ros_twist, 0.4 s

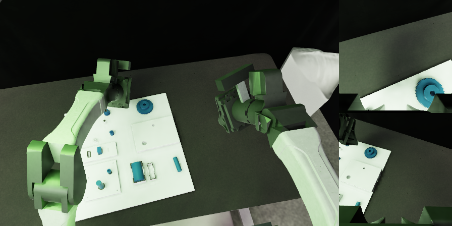R 327 -223 199, 64 27 -72, 37 -93 -2, 28. L 532 70 56, 56 -21 -80, -33 -94 1, 37. Camera 14 -4 827, 50 -9 -86, -19 -98 0

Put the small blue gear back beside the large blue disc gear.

right_twist: {linear: {x: 0.000, y: 0.000, z: 0.000}, angular: {x: 0.00, y: 0.00, z: 0.00}}
right_gripper: {position: 0.028}
left_twist: {linear: {x: 0.001, y: 0.092, z: -0.028}, angular: {x: 0.06, y: 0.13, z: 0.16}}
left_gripper: {position: 0.037}
